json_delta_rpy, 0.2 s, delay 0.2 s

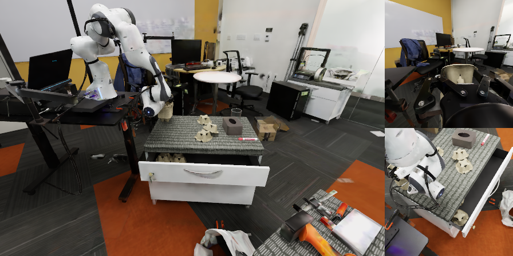R 399 146 204, -2 100 -1, 100 2 -7, 88. Camera 817 -1062 598, -15 87 -47, 99 17 0

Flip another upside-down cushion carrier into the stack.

{"arm": {"position": {"x": 0.0, "y": -1.2, "z": -1.5}}}
